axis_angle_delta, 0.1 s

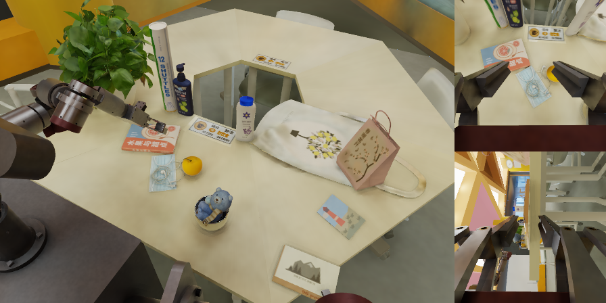R 287 -425 1, 78 63 0, 0 0 -100, 36. L 474 250 203, 57 4 -82, 7 -100 0, 71. Camera -93 -320 897, 61 32 -73, 46 -89 0

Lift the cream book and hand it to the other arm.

right position: 0.9 0.8 0.0; rotation: 0.77 0.45 0.46 0.2; gripper: 0.0
left position: 0.0 0.0 0.0; gripper: 6.9
